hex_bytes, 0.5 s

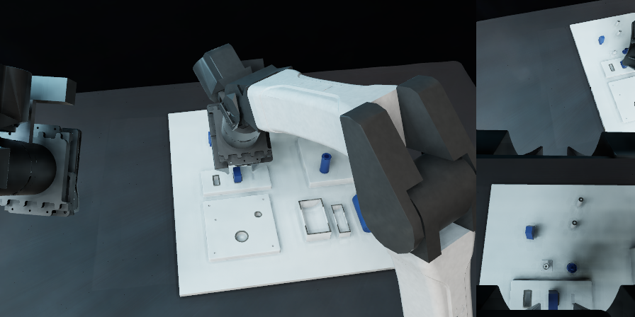R -7 659 543, -7 86 51, 99 0 15, 39. L -232 530 378, 7 79 61, 99 0 -11, 30. Camera 708, -1 76 65, 100 2 0

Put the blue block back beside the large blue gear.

79E7F98AE8087EC7FA76380080080080080080099B
